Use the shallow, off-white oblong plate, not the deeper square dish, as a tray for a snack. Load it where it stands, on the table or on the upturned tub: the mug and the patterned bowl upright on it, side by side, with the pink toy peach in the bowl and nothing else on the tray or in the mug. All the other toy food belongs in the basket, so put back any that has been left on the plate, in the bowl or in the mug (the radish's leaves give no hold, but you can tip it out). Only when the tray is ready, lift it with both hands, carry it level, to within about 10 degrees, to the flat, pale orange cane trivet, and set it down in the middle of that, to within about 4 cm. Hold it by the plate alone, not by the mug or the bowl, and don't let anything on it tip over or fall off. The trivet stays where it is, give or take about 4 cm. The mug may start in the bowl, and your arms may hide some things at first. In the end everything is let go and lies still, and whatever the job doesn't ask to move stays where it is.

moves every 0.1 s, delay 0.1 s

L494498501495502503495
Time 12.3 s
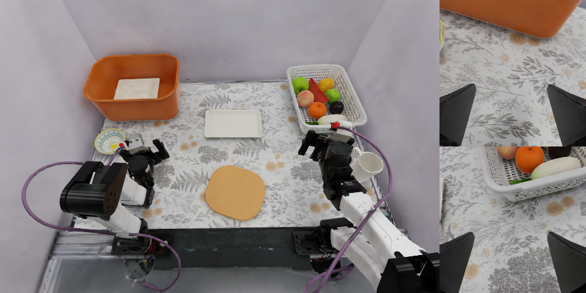C559 R584679363515529594598508482091 L427697372480515597596482523092

L488496502489504505495
L481491505483506508490
L480486509480508510493
L482495507475511512489
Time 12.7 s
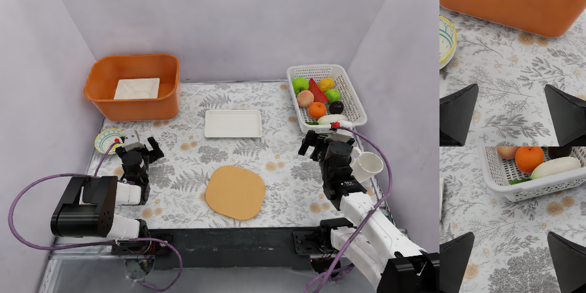C559 R584679363515529594598508482091 L421691373479521595596489524081

L484509500469513512493
L484513496467513512489
L484508496468513512493
L484500497470513512489
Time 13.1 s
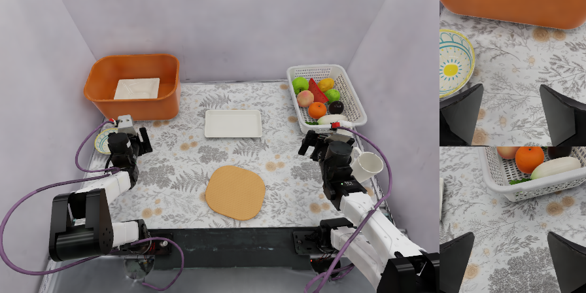C559 R584679363515529594598508482091 L413690376483545587598507516068

L483498497471513512493
L481501496470513512489
L481504494471512511493
L487504493478510508500
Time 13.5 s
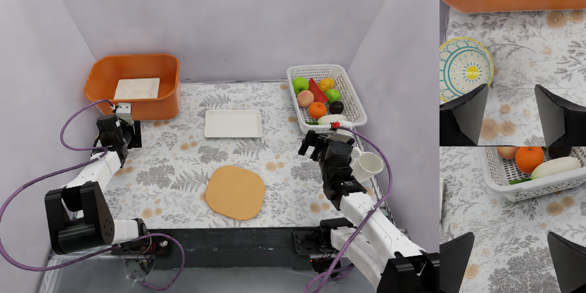C559 R584679363515529594598508482091 L407688377484564575598521504056

L489502492481509507494
L491500493483508506494
L489496498485507506495
L488494500488505505500
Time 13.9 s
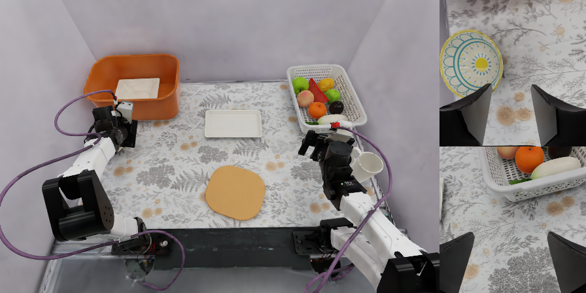C559 R584679363515529594598508482091 L404689376485574565596526493050

L491495498491504504500
L490496497492503504500
L490495499492503504500
L487493501492502505500
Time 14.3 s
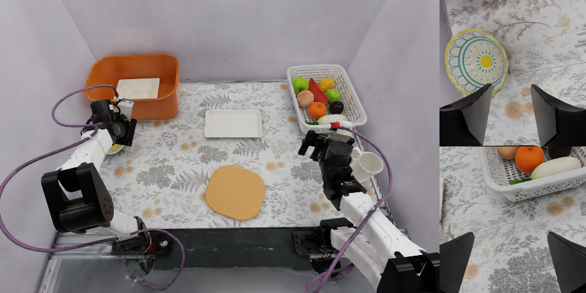C559 R584679363515529594598508482091 L403688376485579560595528487050

L487492502492502505500
L490493500494502504500
L493495499496501503500
L495496498
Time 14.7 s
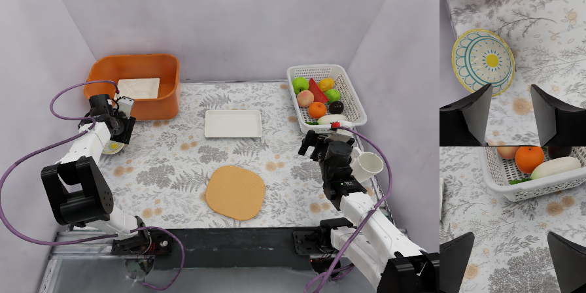C559 R584679363515529594598508482091 L401688376484581556594530484050

L495495500
L495494501
L496494502
L496494502
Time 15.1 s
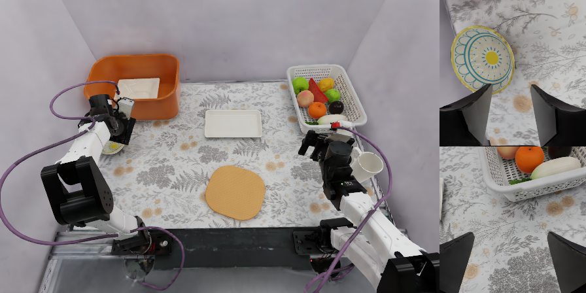C559 R584679363515529594598508482091 L401687376484582555594530483050

L497497502
L498499501
hold
hold
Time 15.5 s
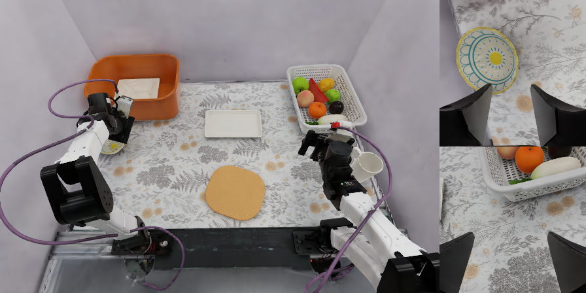C559 R584679363515529594598508482091 L400687376483582555594530483050

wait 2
L499506502
L498513504
L497524506
L496531508
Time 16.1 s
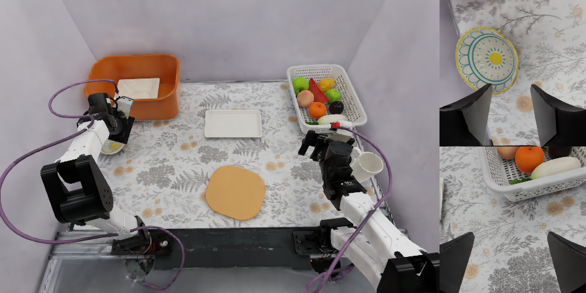C559 R584679363515529594598508482091 L399689377483582555594530484050

L497531506
L497529505
L497522505
L497519505
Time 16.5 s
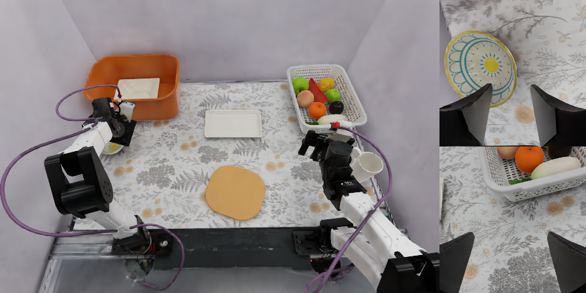C559 R584679363515529594598508482091 L398697379483582554594530484050

L498518503
L499516501
L500515501
L500515500
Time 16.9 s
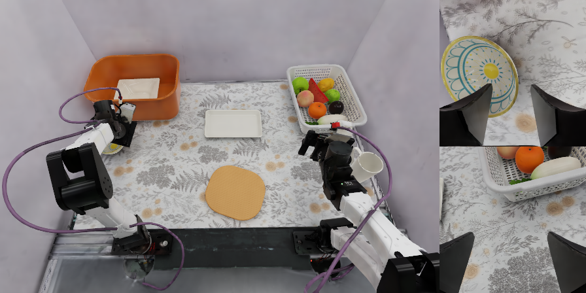C559 R584679363515529594598508482091 L397699380482582555594531484050

L500516500
L501516499
L502513498
L502511497
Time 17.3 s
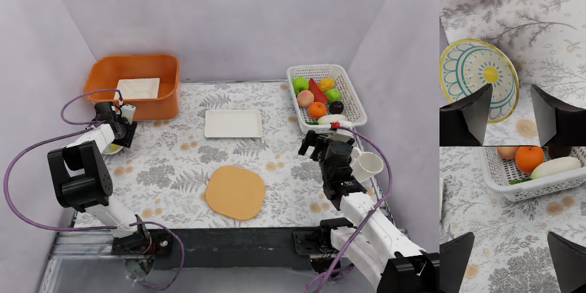C559 R584679363515529594598508482091 L396702381482582555594531484050

L502509497
L503508497
L503508496
L503508496
